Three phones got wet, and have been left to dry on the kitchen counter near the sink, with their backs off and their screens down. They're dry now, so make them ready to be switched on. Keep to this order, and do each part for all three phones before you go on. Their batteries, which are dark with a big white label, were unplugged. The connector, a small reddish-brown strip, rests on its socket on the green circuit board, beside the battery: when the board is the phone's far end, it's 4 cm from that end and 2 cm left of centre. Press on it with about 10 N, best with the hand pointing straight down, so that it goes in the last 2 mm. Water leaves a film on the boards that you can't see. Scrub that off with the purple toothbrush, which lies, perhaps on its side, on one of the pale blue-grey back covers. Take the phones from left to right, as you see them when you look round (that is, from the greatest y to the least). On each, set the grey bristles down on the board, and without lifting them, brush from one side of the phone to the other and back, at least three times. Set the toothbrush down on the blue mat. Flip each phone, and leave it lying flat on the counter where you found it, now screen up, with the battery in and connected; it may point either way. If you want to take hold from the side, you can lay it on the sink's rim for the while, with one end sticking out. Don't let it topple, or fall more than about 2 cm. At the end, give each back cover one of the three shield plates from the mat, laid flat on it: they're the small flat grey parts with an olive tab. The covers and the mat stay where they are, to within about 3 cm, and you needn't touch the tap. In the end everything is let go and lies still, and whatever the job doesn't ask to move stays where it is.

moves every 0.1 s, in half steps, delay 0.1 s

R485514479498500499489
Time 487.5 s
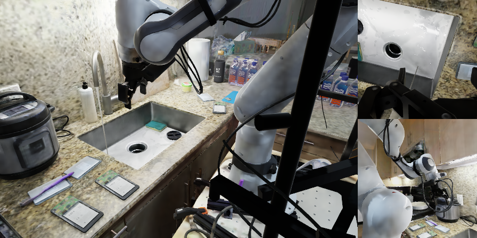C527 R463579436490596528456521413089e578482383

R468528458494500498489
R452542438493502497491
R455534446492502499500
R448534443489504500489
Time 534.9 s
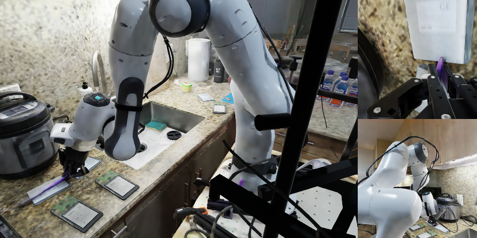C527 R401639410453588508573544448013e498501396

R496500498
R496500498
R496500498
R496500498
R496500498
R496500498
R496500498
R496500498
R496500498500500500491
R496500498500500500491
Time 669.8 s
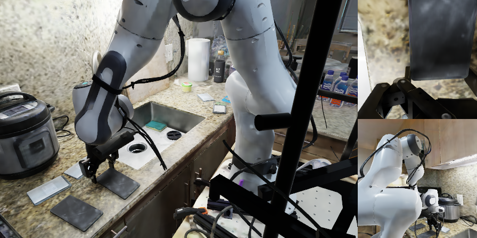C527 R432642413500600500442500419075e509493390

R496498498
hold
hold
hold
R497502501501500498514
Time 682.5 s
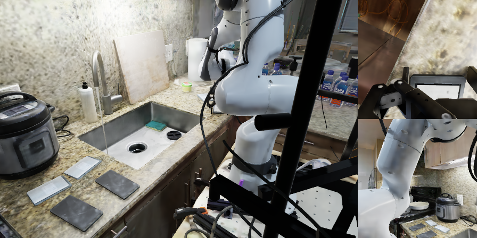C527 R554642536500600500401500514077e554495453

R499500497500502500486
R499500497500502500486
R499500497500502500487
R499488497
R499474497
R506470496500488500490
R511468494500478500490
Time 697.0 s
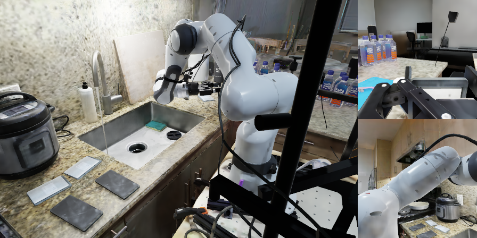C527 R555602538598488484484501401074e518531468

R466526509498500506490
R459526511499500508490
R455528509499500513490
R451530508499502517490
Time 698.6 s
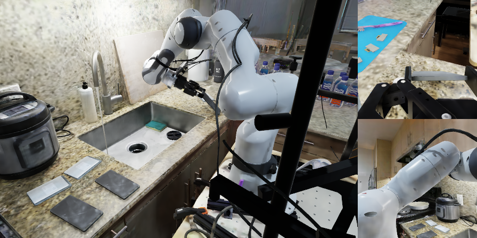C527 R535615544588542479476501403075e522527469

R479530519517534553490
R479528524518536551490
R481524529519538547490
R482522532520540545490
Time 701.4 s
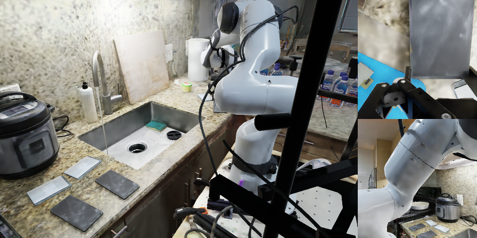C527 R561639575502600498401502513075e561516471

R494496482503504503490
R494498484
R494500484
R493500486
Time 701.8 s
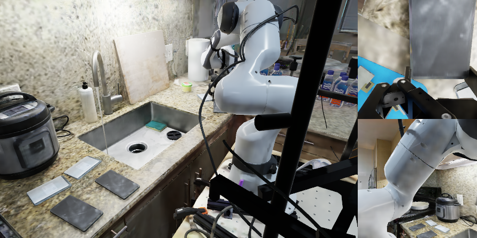C527 R561640574501600499401502515075e561516471

R495500487
R494502489
R494502489
R494502489
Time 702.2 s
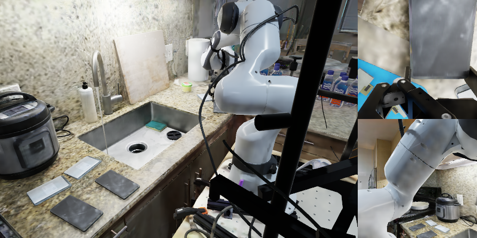C527 R561641574501600499401502515075e561516471

R494502489
R493498491
R493496491
R493494491
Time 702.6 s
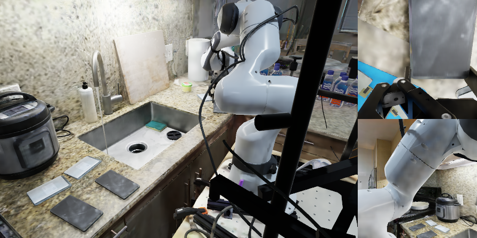C527 R561642574501600499401502515075e561517471

R493494491
R493494491
R493494491
R493494491
R493494491
R496494490
R496494490
R497494488
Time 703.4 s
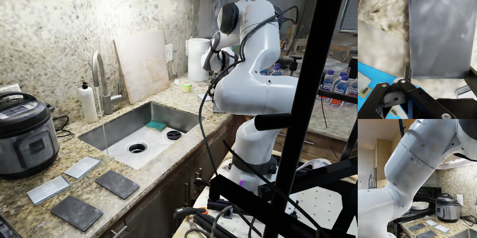C527 R560642574501600500401501515075e561516471

R498494490
R499494491
R500494496
R500494500
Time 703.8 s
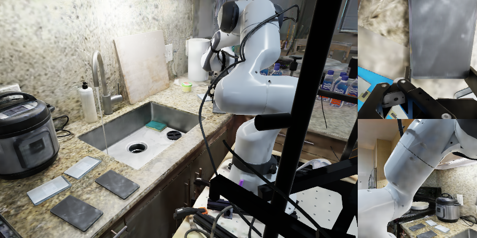C527 R560642573500600500401500516075e561515471

R501494503
R500494504
R501494503
R501496503500500500514
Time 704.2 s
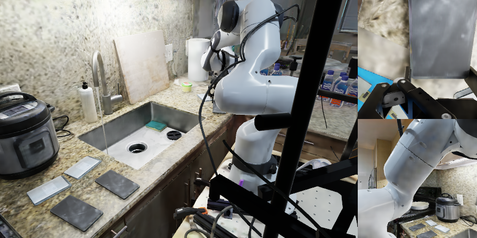C527 R560642572500600500401500516075e561515470

R501498503500500500514
R502500501500500500514
R500502500500500500507
hold
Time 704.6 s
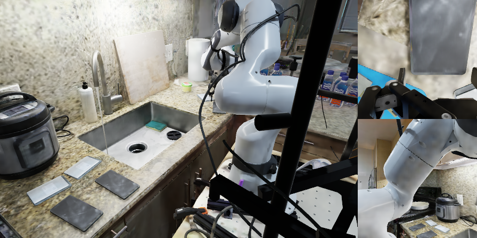C527 R560641573500600500401500516089e561514470

R500504500
R498504499
R500504500
R500504500
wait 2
R504470502500504500500
R505438504500508500500
R512434512500522500495
R517438516498534499495
R522456520497542501491
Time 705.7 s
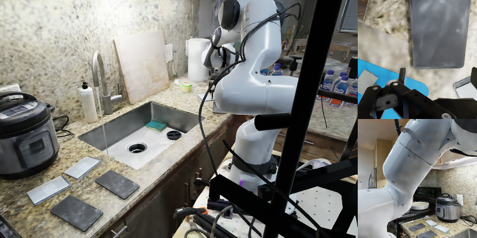C527 R561636573500600500402500521086e561513469

R527476524497548501495
R529488530498550499492
R529494534500552500500
R526498537501552498492
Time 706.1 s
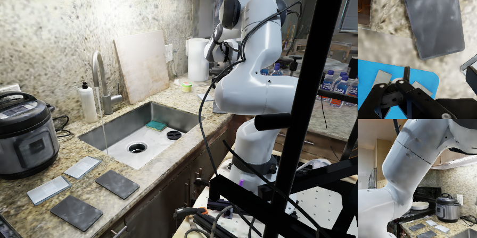C527 R565631575499600500410499543076e561512468

R524500541499552497495
R522500540499552497492
R521500542499552497500
R513500536499538497500
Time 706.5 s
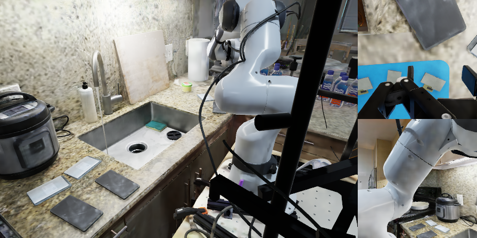C527 R570630578499600500424499565067e562514470

R511500535499534497495
R510500533499532497495
R510500533499532497500
R508502527499524497500
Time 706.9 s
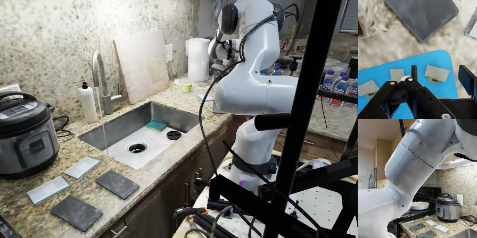C527 R572629581499600500437500578060e562516471

R508502527499522497500
R508502527499524497500
R507500529499526497500
R507500529501524498500
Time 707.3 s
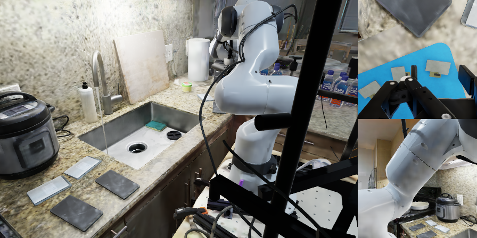C527 R574629582499600500447500585060e562518472

R502502525501516498500
R500502520499510497500
R497502516499506497500
R496502516
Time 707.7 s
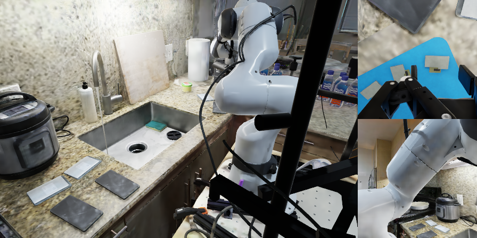C527 R575629584499600500454499589060e562519473

R496502516
R496502514
R495502513
R496504509
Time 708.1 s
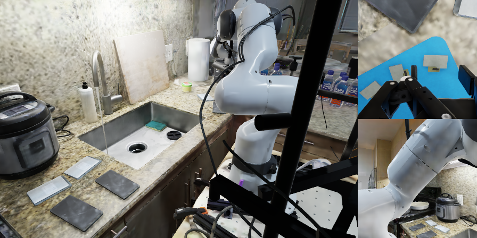C527 R575629585499600500455500589060e561520473

R499502506
hold
R504500500
R503498497
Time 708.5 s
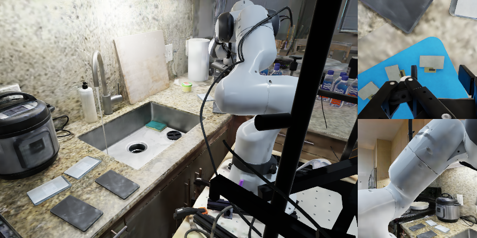C527 R574629586500600500455500589060e560522474

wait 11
R497498497
R497498497
R499514497
R498530499500502500500
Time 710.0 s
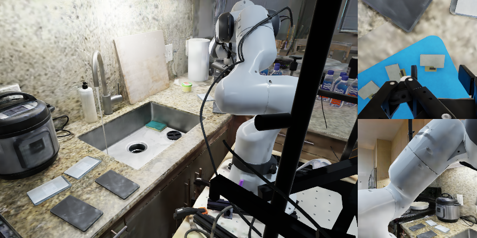C527 R575629586500600500455500589060e560522474

R500528500
R500536504
R502540510503504499500
R503540514504504500500
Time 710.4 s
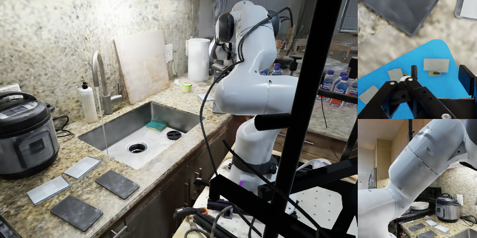C527 R574632584500600498455502589060e560523475

R502540516504504500500
R504536517505504498500
R504532517505504498500
R502528516505504498500
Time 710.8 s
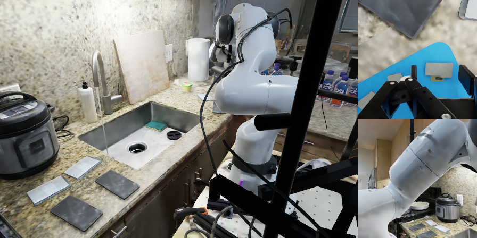C527 R574635584499600498456502590060e560524475

R503526514505504498500
R503526514
R503526514
R501528513
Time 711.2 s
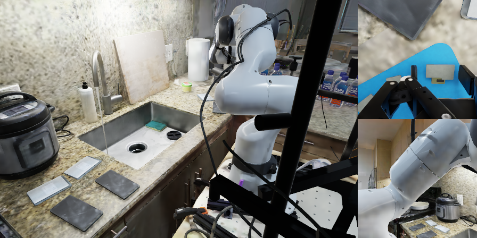C527 R575637584499600498456502590060e560525476

R501524513
R503520514
R503516514
R502514516
